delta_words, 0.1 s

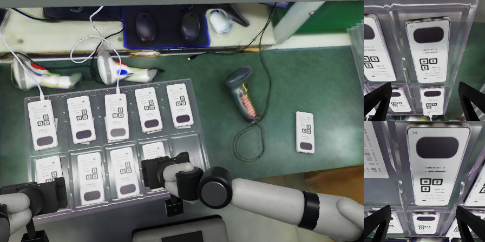R 56 703 67, -8 94 34, -98 0 -22, 75. L -231 680 -2, -4 96 26, -99 0 -16, 79. Camera 772, 15 96 26, 99 -15 0

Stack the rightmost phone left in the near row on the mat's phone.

R left 6 down 7 near 1 tipaway 0 open 1 L right 0 close 1
